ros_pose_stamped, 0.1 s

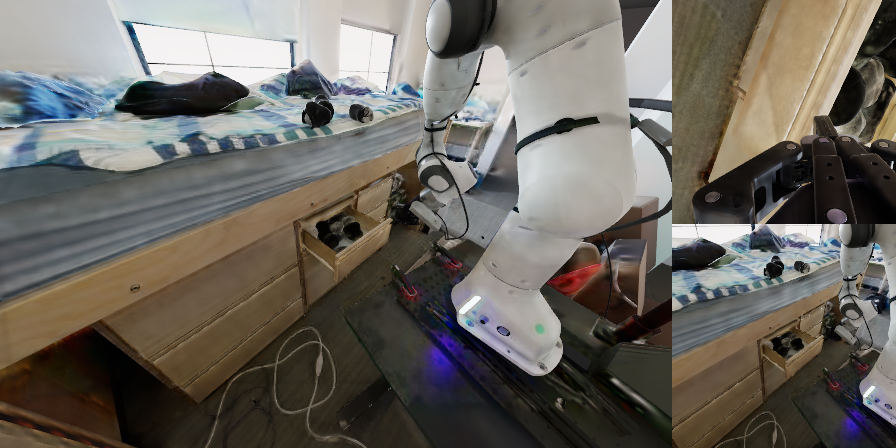R 424 -145 -416, 51 26 -82, 62 55 55, 0. Camera -48 488 111, 66 -46 -59, -54 -84 4
pose: {position: {x: 0.4241, y: -0.1453, z: -0.4162}, orientation: {x: 0.412, y: 0.862, z: 0.235, w: 0.181}}
gripper: {position: 0.0000}

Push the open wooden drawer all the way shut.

pose: {position: {x: 0.4327, y: -0.1528, z: -0.4578}, orientation: {x: 0.437, y: 0.842, z: 0.251, w: 0.191}}
